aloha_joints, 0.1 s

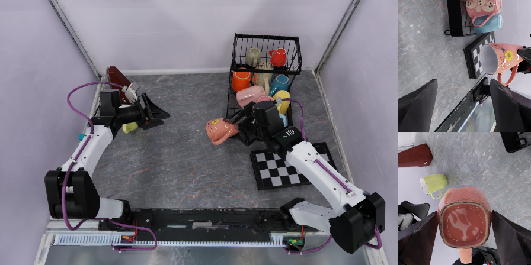R joints 29 67 56 -28 -1 77, 290 -100 224, 68 39 -62, -41 -49 -76, 68. L joints -1 80 58 -18 51 -35, 331 154 220, 47 -79 -40, -13 -51 85, 65. Camera -154 -20 965, 49 5 -87, 1 -100 -5
[-0.023, 1.394, 1.013, -0.310, 0.885, -0.609, 0.75, 0.510, 1.165, 0.983, -0.489, -0.009, 1.342, 0.78]

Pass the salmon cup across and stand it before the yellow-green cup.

[-0.078, 1.283, 0.844, 0.170, 1.049, -1.186, 0.75, 0.510, 0.998, 0.797, -0.112, -0.205, 1.538, 0.31]
